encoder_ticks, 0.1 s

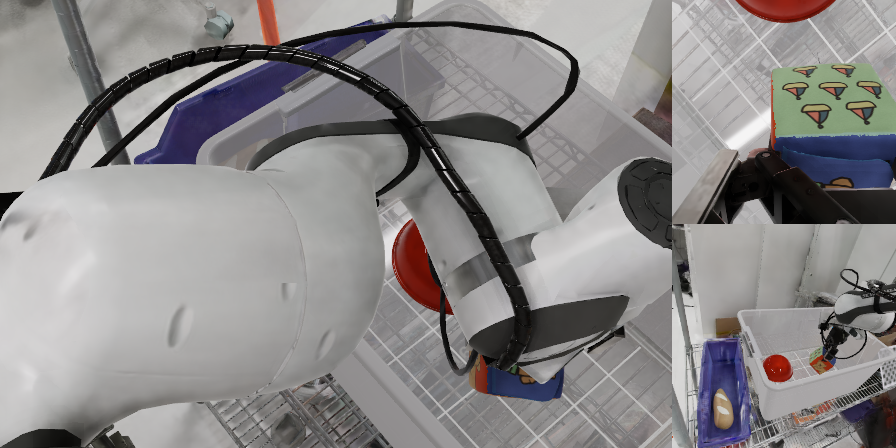R joints -7 49 -2 -80 15 128 110, 729 -80 129, 4 17 -98, 79 -61 -8, 70. Camera 357 -255 907, 34 44 -83, 79 -61 0
1963,2603,2026,1139,2215,3509,3302,70

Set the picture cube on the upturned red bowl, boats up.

1880,2578,2122,1101,2319,3543,3151,29
